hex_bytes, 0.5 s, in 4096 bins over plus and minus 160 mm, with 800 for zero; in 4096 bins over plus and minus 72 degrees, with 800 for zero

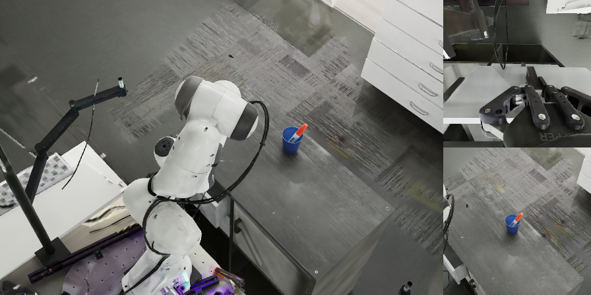R -131 1737 1027, 13 98 12, -65 0 76, 17. Camera 2017, 0 82 57, 100 0 0

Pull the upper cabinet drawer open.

AD9803782800800800FFE
